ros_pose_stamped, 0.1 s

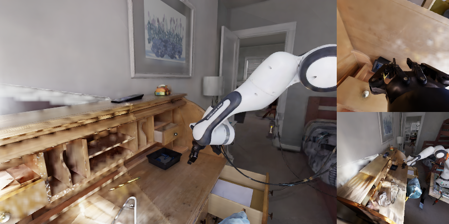R 726 58 94, 44 3 -90, -55 80 -25, 45. Camera 167 679 543, 75 -63 -21, -64 -76 -1
pose: {position: {x: 0.7263, y: 0.0576, z: 0.0940}, orientation: {x: -0.314, y: 0.922, z: -0.059, w: 0.220}}
gripper: {position: 0.0452}

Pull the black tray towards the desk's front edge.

pose: {position: {x: 0.7658, y: 0.0831, z: 0.0899}, orientation: {x: -0.251, y: 0.931, z: -0.081, w: 0.251}}
